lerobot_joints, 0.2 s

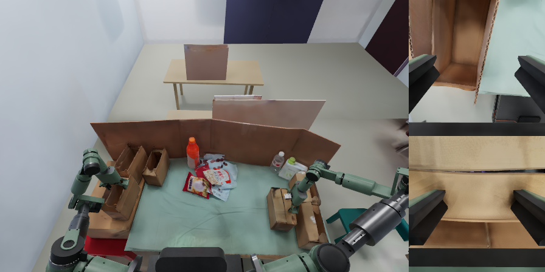R joints 1 15 -18 -108 93 65 -40, 359 -526 152, 0 1 -100, 100 -9 0, 69. L joints 35 62 -79 -110 -72 142 -67, 414 457 270, 1 0 -100, 4 -100 1, 75. Camera -77 -31 1254, 67 0 -75, -1 -100 -1
{"right_j1.pos": 0.7, "right_j2.pos": 15.0, "right_j3.pos": -18.4, "right_j4.pos": -107.8, "right_j5.pos": 92.8, "right_j6.pos": 65.1, "right_j7.pos": -40.0, "right_grip.pos": 91, "left_j1.pos": 34.5, "left_j2.pos": 62.4, "left_j3.pos": -78.8, "left_j4.pos": -110.0, "left_j5.pos": -71.8, "left_j6.pos": 142.0, "left_j7.pos": -66.8, "left_grip.pos": 100}

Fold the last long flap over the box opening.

{"right_j1.pos": 2.5, "right_j2.pos": 14.2, "right_j3.pos": -17.7, "right_j4.pos": -108.0, "right_j5.pos": 94.2, "right_j6.pos": 67.6, "right_j7.pos": -40.8, "right_grip.pos": 93, "left_j1.pos": 34.5, "left_j2.pos": 62.6, "left_j3.pos": -78.7, "left_j4.pos": -110.3, "left_j5.pos": -71.9, "left_j6.pos": 142.1, "left_j7.pos": -67.4, "left_grip.pos": 100}
